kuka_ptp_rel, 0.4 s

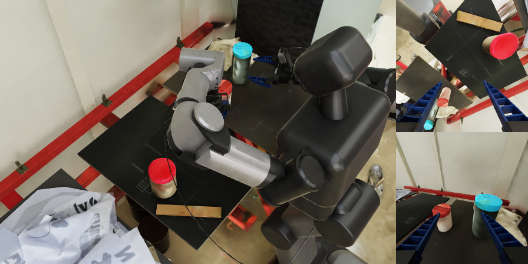R joints 21 -41 -8 -121 74 -16 24, 421 -282 159, 92 38 -11, 38 -92 0, 101. L joints 54 158 81 -99 -57 -79 70, 357 111 248, 0 0 -100, 62 79 0, 101. Camera -157 756 1295, 38 -46 -80, -77 -64 0

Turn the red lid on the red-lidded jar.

R: PTP_REL {A1 -0.04, A2 0.09, A3 -0.01, A4 0.03, A5 0.10, A6 -0.09, A7 0.03}
R: GRIP(102.1)
L: PTP_REL {A1 6.18, A2 -6.69, A3 -2.28, A4 1.68, A5 -4.00, A6 2.20, A7 10.23}
L: GRIP(102.2)
